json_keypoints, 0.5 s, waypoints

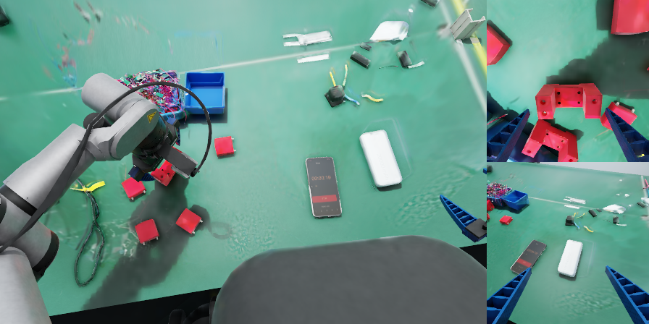R 243 -408 244, 74 33 -58, 40 -92 0, 101. L 417 193 66, -4 -7 -100, -79 61 -1, 101. Camera 141 25 873, 30 -3 -95, -10 -99 0
{"right": {"points": [153.8, -446.6, 314.1, 219.0, -352.1, 244.2, 267.5, -463.0, 244.3]}, "left": {"points": [421.5, 200.8, 185.2, 368.8, 229.6, 65.0, 464.5, 155.5, 66.2]}}

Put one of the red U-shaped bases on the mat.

{"left": {"points": [419.5, 200.5, 158.2, 365.9, 229.6, 38.4, 461.5, 155.4, 38.8]}}
